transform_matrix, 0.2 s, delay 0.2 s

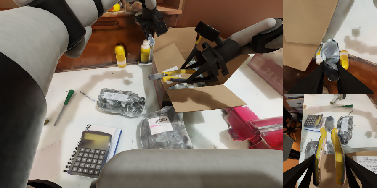R 363 -82 299, -3 77 -64, 100 4 0, 61. L 655 26 315, 34 -5 -94, -44 88 -20, 21. Base. Camera 63 60 517, 70 0 -72, 0 -100 0
right matrix: -0.025 0.999 -0.035 0.363 0.640 0.043 0.767 -0.082 0.768 -0.003 -0.641 0.299; gripper: 0.061
left matrix: -0.831 -0.437 0.344 0.655 -0.480 0.876 -0.047 0.026 -0.281 -0.205 -0.938 0.315; gripper: 0.021
base: 0.000 0.000 0.000

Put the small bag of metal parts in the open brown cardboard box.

right matrix: -0.026 0.999 -0.035 0.363 0.641 0.044 0.767 -0.082 0.767 -0.002 -0.641 0.299; gripper: 0.030
left matrix: -0.831 -0.438 0.344 0.655 -0.481 0.875 -0.047 0.026 -0.280 -0.205 -0.938 0.315; gripper: 0.000
base: 0.004 -0.020 -0.010
